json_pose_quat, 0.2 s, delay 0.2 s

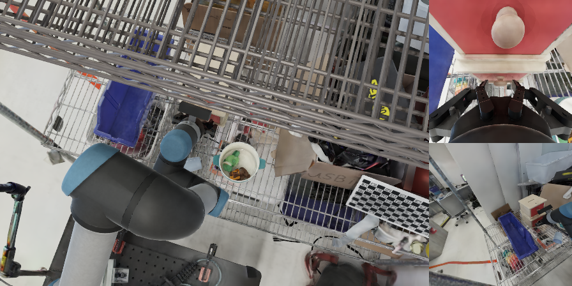R 646 38 52, 57 -1 -82, -2 -100 0, 58. Camera 241 -146 1362, 25 9 -96, 32 -95 0
{"arm": {"position": [0.646, 0.038, 0.052], "rotation": [0.005, 0.954, -0.008, 0.298], "gripper": 0.058}}

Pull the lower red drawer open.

{"arm": {"position": [0.646, 0.039, 0.052], "rotation": [0.005, 0.954, -0.008, 0.299], "gripper": 0.054}}
